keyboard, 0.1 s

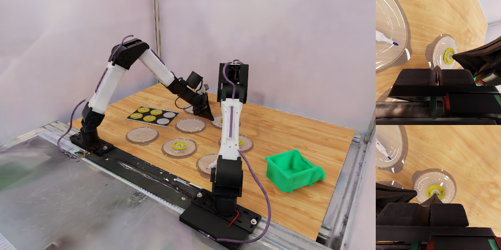R 177 579 1141, 1 89 46, 100 0 -2, 0. L 109 596 1144, 74 64 23, 67 -64 -37, 0. Camera 621, 0 49 87, 100 0 0

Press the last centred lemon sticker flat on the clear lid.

L> a1 f2
